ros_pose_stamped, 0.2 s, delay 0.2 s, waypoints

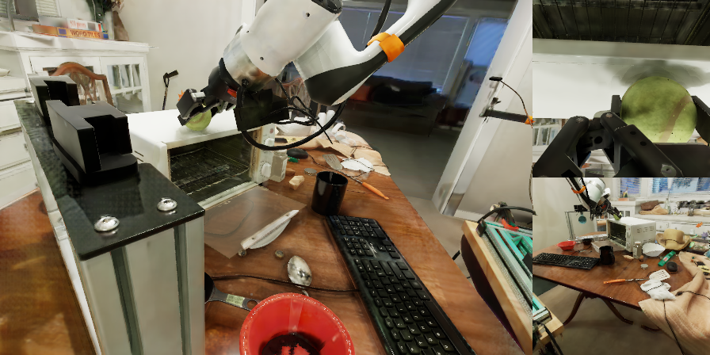R 794 74 229, 72 -20 -67, 26 96 0, 65. Camera 459 557 382, 28 -85 -44, -93 -36 11
pose: {position: {x: 0.7944, y: 0.0741, z: 0.2292}, orientation: {x: 0.121, y: 0.906, z: -0.054, w: 0.403}}
gripper: {position: 0.0652}

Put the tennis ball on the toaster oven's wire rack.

pose: {position: {x: 0.7649, y: 0.0800, z: 0.2691}, orientation: {x: 0.119, y: 0.907, z: -0.053, w: 0.401}}
gripper: {position: 0.0254}
